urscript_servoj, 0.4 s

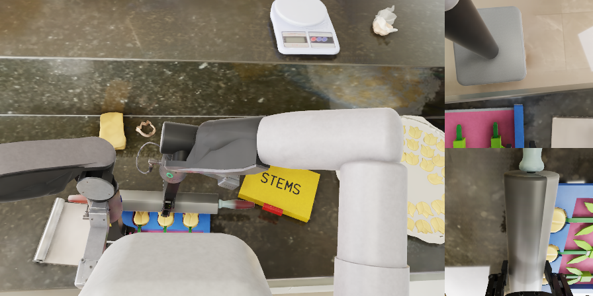R joints 117 6 -127 -89 -90 -47 -28, 386 50 46, 1 18 -98, -100 6 0, 49. L joints -123 42 133 -119 -7 -30 -65, 276 155 47, -14 1 -99, 5 100 1, 26. Camera -7 11 846, 56 -11 -82, -6 -99 9
servoj([2.0361, 0.1091, -2.2198, -1.5514, -1.5691, -0.8155, -0.4828]) # right
rq_move(76) # right
servoj([-2.1436, 0.7411, 2.3149, -2.0698, -0.1306, -0.5267, -1.1258]) # left
rq_move(161) # left

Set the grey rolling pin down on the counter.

servoj([2.0543, 0.1160, -2.2108, -1.5596, -1.5688, -0.8273, -0.4946]) # right
rq_move(227) # right
rq_move(162) # left
